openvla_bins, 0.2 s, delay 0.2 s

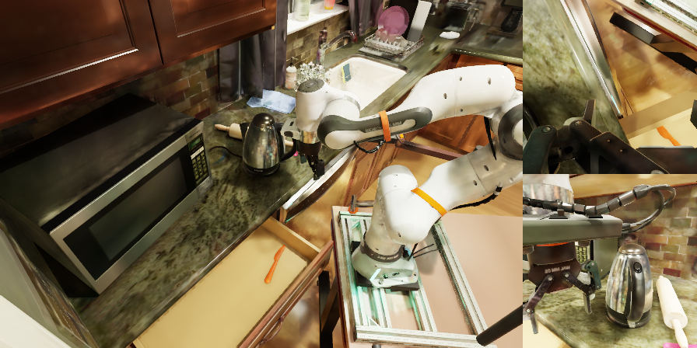R 171 -11 1052, 12 66 74, 39 66 -64, 88. Camera 843, 0 -72 -69

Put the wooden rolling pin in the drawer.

133 113 136 126 131 135 255
